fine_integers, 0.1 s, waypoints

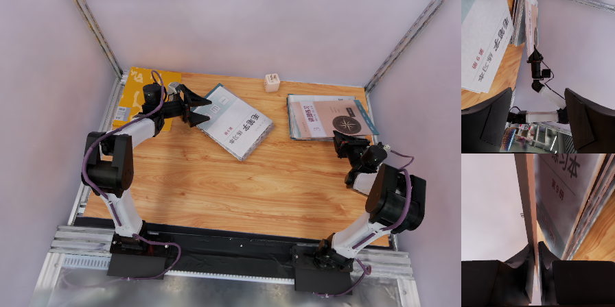R 444 -373 96, 96 8 -29, -28 -3 -96, 6. L 456 125 178, 46 -86 -23, 26 -12 96, 67. Camera -42 17 921, 41 1 -91, 7 -100 2
44405,-37347,9563,-14714,13447,-10108,591,45627,12507,17832,17114,5928,2213,6718

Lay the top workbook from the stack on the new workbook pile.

43208,-34472,12016,-15385,13044,-8464,0,46563,10394,17445,16901,5643,1079,7360
